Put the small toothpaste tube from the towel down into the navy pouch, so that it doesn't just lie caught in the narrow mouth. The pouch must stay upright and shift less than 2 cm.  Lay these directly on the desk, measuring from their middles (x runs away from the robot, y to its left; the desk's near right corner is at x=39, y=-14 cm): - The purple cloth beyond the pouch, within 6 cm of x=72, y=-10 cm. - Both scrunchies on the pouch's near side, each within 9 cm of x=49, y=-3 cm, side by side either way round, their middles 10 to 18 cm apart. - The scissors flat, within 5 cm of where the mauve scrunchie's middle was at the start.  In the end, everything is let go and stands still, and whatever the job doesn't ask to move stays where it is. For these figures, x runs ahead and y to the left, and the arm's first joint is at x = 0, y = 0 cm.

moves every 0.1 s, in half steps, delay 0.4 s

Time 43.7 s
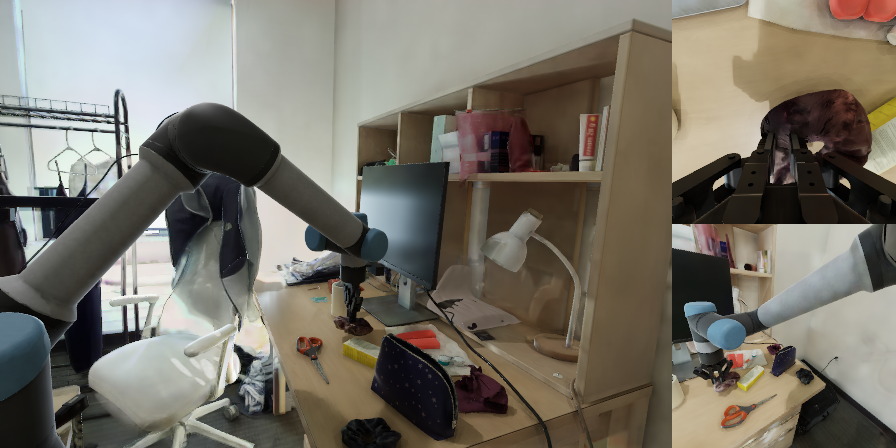C508 R510598477500600500524500403012

R495486454500512500490
R487474411500522500490
R476468370500532500490
R460468349500538500490
R449472344500540500490
R443480355500538500490
R447488381500532500490
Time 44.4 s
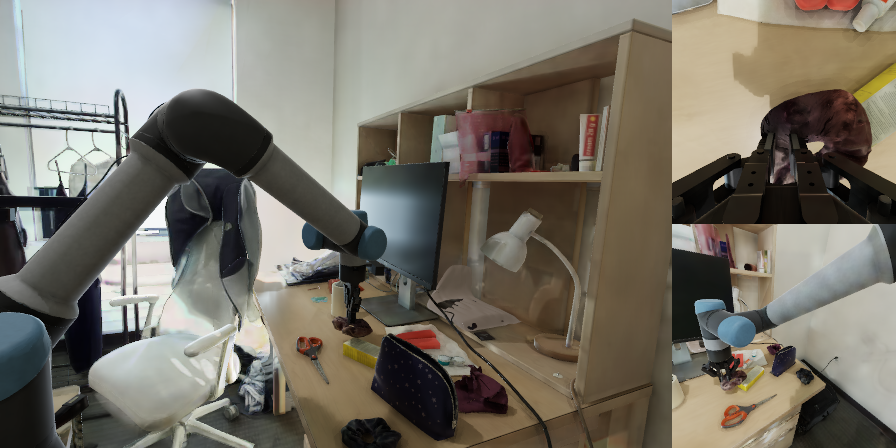C508 R509595467500600500516500401012

R461494423500522500490
R481498463500510500490
R494502491
R500504498
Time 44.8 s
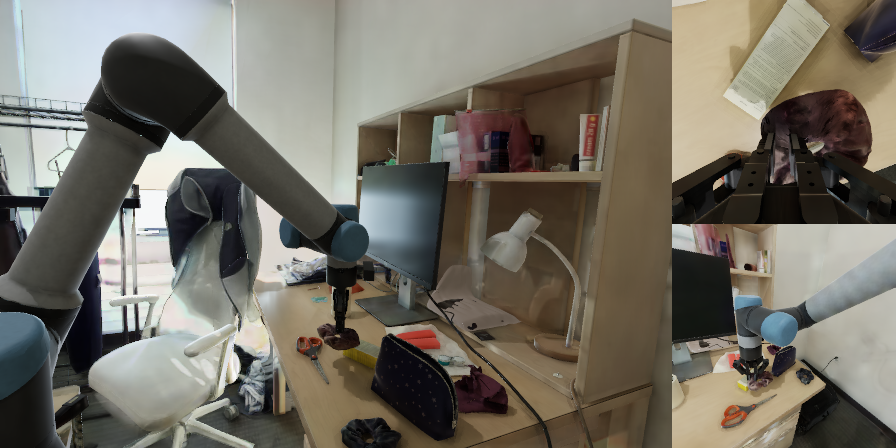C508 R500590441500600500492500400012

R498504499
R498504499
R498504499
R498504499
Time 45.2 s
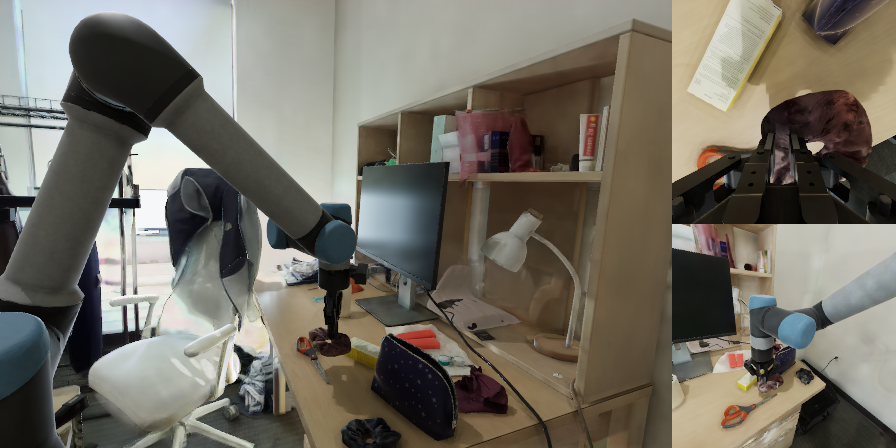C508 R497589434500600500485500401012

R498504499
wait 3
R509526469500508500490
R526572399500528500490
R532612338500548500490
R521600345500546500490
R507554416500526500490
R501514477500506500490
hold
hold
